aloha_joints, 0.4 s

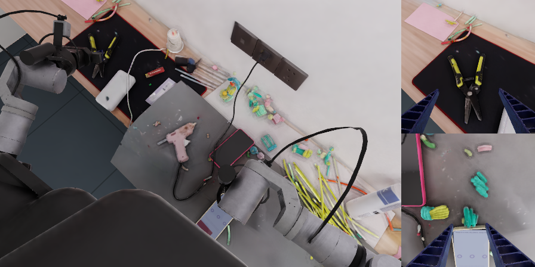R joints -66 -39 77 -113 -55 84 9, 277 -73 38, 14 -2 -99, -15 -99 0, 56. L joints 8 39 29 -92 33 45 78, 370 630 95, 68 40 -62, 50 -86 0, 103. Camera 158 -19 847, 25 18 -95, 59 -81 0
[0.136, 0.678, 0.500, -1.612, 0.580, 0.779, 1.365, 0.99, -1.147, -0.679, 1.345, -1.979, -0.960, 1.461, 0.162, 0.54]

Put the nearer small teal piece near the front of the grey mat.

[0.136, 0.678, 0.500, -1.612, 0.580, 0.779, 1.365, 1.00, -1.123, -0.665, 1.366, -1.936, -0.932, 1.427, 0.149, 0.55]
